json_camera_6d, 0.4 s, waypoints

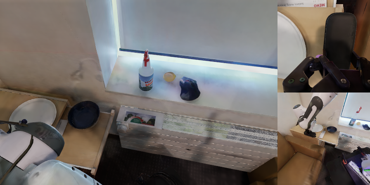R -627 302 932, 6 41 91, -18 90 -39, 52. Camera 988, 0 -61 -79
{"arm": {"position": [-0.627, 0.302, 0.932], "rotation": [0.982, 0.139, -0.129, -0.180, 0.902, -0.391], "gripper": 0.052}}

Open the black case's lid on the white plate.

{"arm": {"position": [-0.632, 0.326, 0.942], "rotation": [0.981, 0.152, -0.118, -0.192, 0.764, -0.616], "gripper": 0.012}}
